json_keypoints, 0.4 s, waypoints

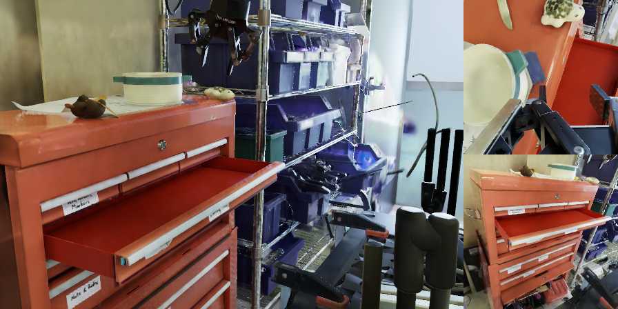R 606 -65 402, 44 -28 -85, -86 -42 -30, 50. Camera 109 651 418, 53 -82 -22, -84 -54 0
{"arm": {"points": [553.7, -31.4, 504.8, 636.2, -50.5, 412.9, 576.1, -79.7, 391.7]}}

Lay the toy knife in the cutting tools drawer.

{"arm": {"points": [700.7, -143.0, 528.3, 770.3, -138.3, 424.6, 715.0, -177.9, 409.2]}}
